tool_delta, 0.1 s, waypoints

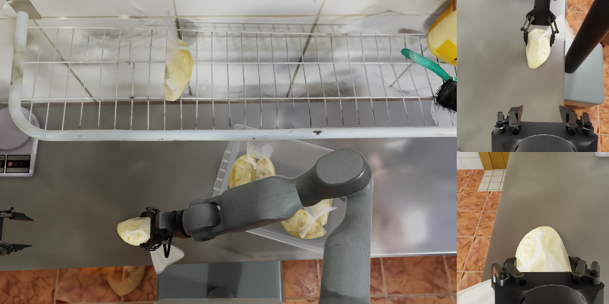R -246 1145 89, -65 75 -4, -6 1 100, 78. L -478 945 69, 42 91 -1, 12 -6 -99, 63. Camera 1158, 2 96 28, 100 -2 0

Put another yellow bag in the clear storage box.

R526513427490503511460 L500500500500499500501
